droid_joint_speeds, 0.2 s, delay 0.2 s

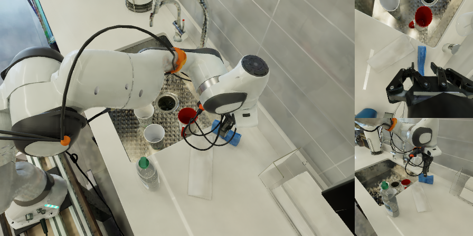R joints -16 32 2 -90 -1 121 56, 672 -174 90, -1 1 -100, 93 37 0, 59. Camera 314 -414 895, 24 40 -88, 86 -52 0

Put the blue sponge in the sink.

[0.00, 0.03, 0.00, 0.02, 0.00, 0.00, -0.01, 0.77]
